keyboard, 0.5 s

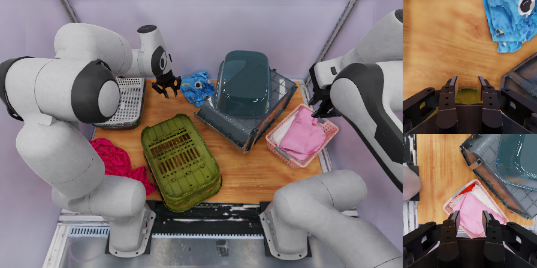R 346 549 412, -5 98 17, -6 -17 98, 34. L -153 785 677, 12 99 -3, 97 -11 20, 31. Camera 953, -1 86 50, 100 1 0

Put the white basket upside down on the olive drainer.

R> x1 L> a31 f13 w18 k5 j20
